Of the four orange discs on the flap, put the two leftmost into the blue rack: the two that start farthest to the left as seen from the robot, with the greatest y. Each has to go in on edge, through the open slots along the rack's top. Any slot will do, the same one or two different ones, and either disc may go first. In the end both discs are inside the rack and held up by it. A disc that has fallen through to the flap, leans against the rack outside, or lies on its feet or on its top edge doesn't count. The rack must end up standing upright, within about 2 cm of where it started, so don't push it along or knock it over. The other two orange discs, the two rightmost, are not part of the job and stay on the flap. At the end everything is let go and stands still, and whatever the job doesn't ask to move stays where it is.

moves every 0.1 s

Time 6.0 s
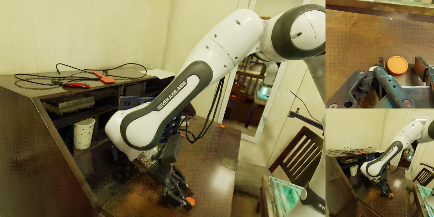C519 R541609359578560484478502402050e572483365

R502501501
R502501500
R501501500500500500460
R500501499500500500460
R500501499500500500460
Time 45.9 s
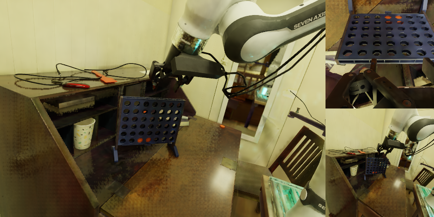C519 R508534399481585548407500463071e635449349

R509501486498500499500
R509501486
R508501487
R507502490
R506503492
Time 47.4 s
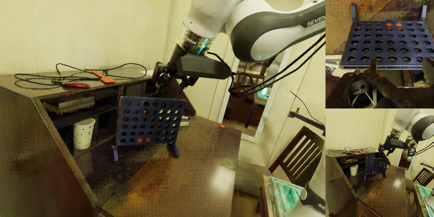C519 R510534394482586547407500463071e638449348

hold
hold
hold
hold
hold
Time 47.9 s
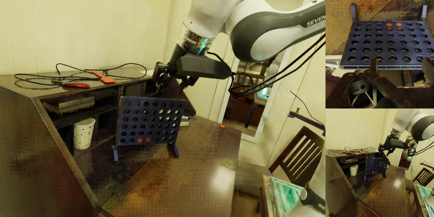C519 R511534394482586547407500463071e638449348

hold
hold
hold
hold
hold
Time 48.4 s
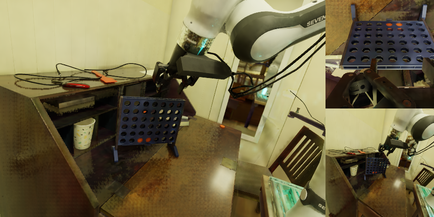C519 R511534394482586547407500463071e638449348

hold
hold
hold
hold
hold
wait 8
done
